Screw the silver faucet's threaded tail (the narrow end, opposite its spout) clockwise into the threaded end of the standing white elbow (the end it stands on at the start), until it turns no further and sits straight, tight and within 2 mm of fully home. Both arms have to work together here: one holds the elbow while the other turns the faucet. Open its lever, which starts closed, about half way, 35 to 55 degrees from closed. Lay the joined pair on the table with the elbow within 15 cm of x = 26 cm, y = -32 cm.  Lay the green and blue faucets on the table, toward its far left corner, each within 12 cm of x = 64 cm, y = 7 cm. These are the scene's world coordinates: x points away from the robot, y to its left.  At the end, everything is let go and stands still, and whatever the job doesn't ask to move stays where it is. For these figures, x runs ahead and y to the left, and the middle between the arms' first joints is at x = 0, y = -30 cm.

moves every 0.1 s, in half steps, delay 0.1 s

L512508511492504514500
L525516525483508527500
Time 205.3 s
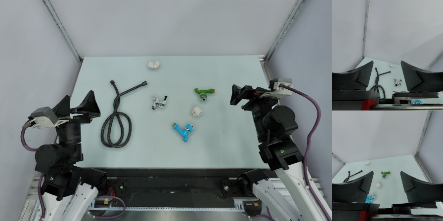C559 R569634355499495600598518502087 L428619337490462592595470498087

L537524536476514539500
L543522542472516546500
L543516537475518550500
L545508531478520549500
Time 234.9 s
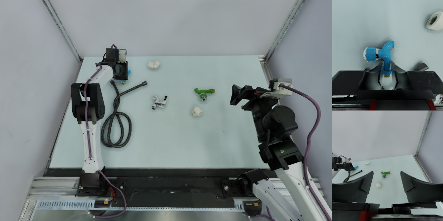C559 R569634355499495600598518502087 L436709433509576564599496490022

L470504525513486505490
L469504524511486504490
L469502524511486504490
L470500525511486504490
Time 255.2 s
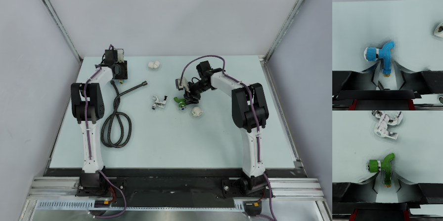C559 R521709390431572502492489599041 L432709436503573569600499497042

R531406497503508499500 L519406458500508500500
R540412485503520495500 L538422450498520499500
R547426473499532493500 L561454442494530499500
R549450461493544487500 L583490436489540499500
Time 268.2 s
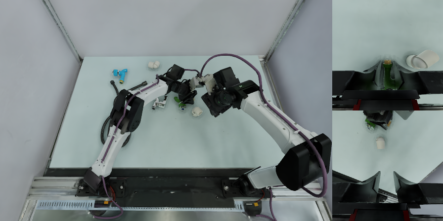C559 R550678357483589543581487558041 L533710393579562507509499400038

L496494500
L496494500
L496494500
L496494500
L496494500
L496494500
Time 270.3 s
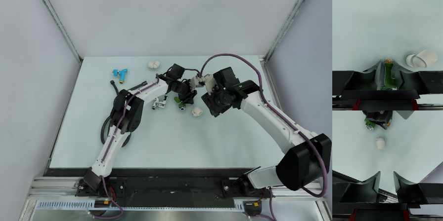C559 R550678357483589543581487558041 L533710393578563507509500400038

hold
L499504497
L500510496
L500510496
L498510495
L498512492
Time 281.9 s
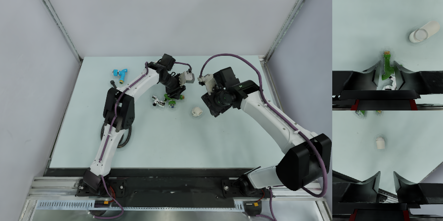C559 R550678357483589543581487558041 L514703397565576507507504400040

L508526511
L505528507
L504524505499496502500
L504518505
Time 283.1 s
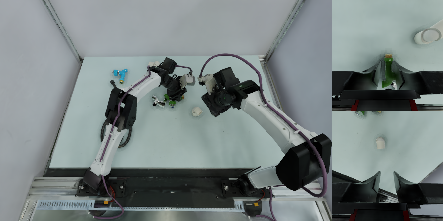C559 R550678357483589543581487558041 L516709397565576508508503400040

hold
hold
hold
hold
hold
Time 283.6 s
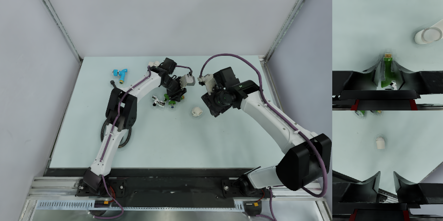C559 R550678357483589543581487558041 L515710397563577507509502400040

hold
hold
hold
hold
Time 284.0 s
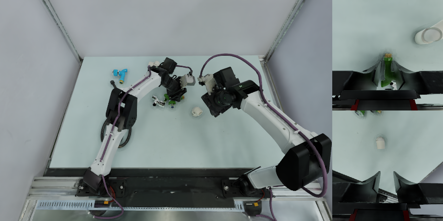C559 R550678357483589543581487558041 L515710397563577508510502401040

hold
L500504500
L496508498
L496512498
L495514497
L495512497
L495510497
L495506497
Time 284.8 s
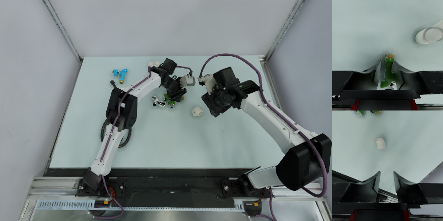C559 R550678357483589543581487558041 L515711397563577508510502401040

L495504497
L496504495
L497504496
L497504496
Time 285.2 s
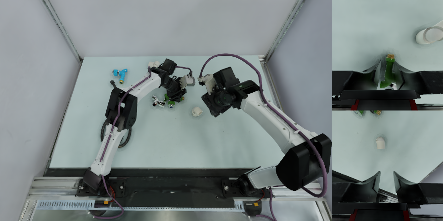C559 R550678357483589543581487558041 L515711397563577508510502401040

L496504495
L497504496
L498504495
L498502495
L497498496
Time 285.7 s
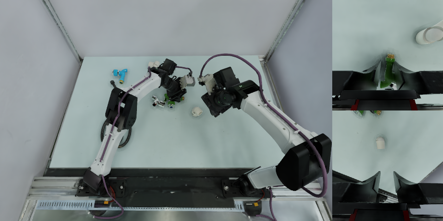C559 R550678357483589543581487558041 L515711397563577508510502401040

L497500496500502500460
L497500496500502500460
L497500496500502500474
L497500496502502501481
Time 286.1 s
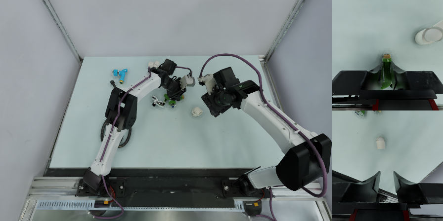C559 R550678357483589543581487558041 L515711397564577508510502401020

L497500496502502501481
L497498496502502501481
L496498498
L496500498
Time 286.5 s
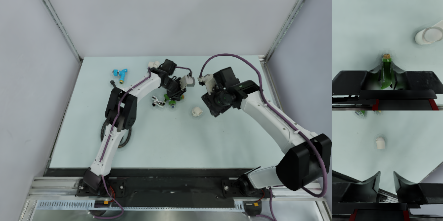C559 R550678357483589543581487558041 L515711397564576508510502401020

L496500498
L497500496
L496500498
hold
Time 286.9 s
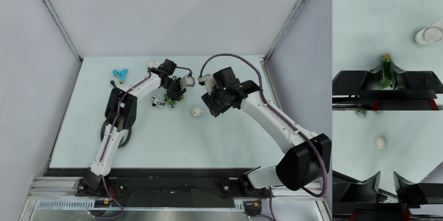C559 R550678357483589543581487558041 L515711397564576508509503400020

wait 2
L496488498
L496476498
L496464498
L496452498
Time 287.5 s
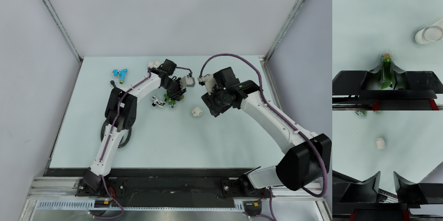C559 R550678357483589543581487558041 L515711396564577508509503400020

L501452503
L507454508
L510458515506498494490
L514460517507498492490
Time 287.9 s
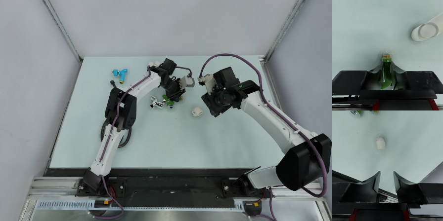C559 R550678357483589543581487558041 L513710394561579505509499400020

L515458519508498493490
L515458519509498491490
L515464519509500491490
L509478512506500494490
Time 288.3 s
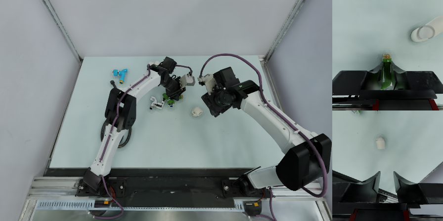C559 R550678357483589543581487558041 L514708395561579506509500400020

L510482508503500495490
L508486507
L505492503
hold
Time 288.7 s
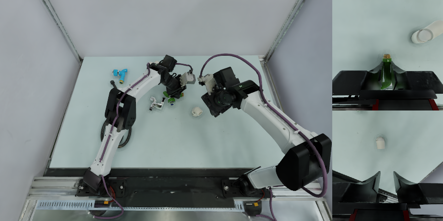C559 R550678357483589543581487558041 L514705397562578508509503400020

hold
hold
hold
L501472498
L501442498
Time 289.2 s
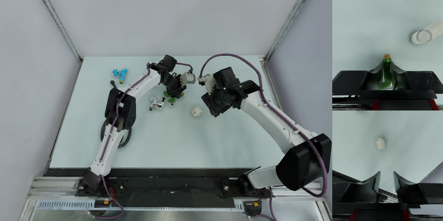C559 R550678357483589543581487558041 L515705397563577508509502400020

L487420502500496500490
L472422501497494501490
L438458500490486506490
L410476506487480507490
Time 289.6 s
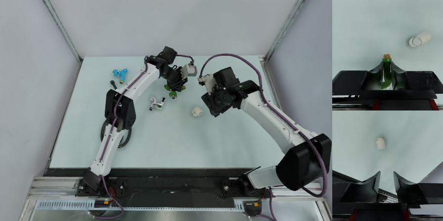C559 R550678357483589543581487558041 L516692399565575511510506401020

L392480518491474504490
L387478523495472504490
L393474526499472502490
L402476529504472502490
